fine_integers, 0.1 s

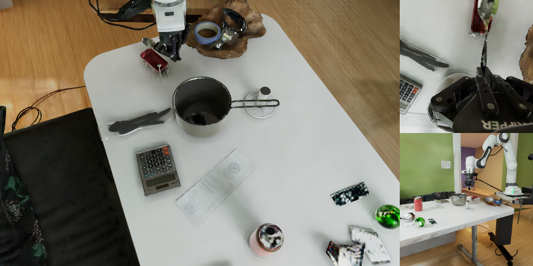R 518 58 151, -1 1 -100, -79 62 1, 11. Camera 1125 140 823, -46 0 -89, -2 100 1
51823,5775,15109,13727,-28220,-136,1054

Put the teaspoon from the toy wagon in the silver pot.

51564,5696,15518,13809,-28206,-44,38
